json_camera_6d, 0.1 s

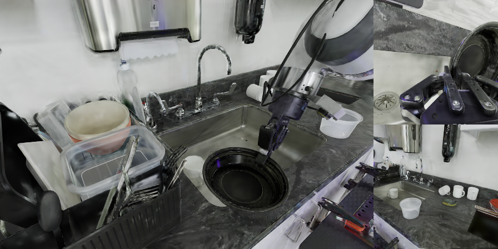R 191 84 473, -31 93 23, -67 -4 -74, 12. Camera 550, -3 -86 -51
{"arm": {"position": [0.191, 0.084, 0.473], "rotation": [0.676, 0.377, -0.633, -0.671, -0.041, -0.741], "gripper": 0.012}}

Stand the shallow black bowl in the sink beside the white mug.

{"arm": {"position": [0.196, 0.083, 0.470], "rotation": [0.675, 0.363, -0.643, -0.679, -0.037, -0.734], "gripper": 0.000}}
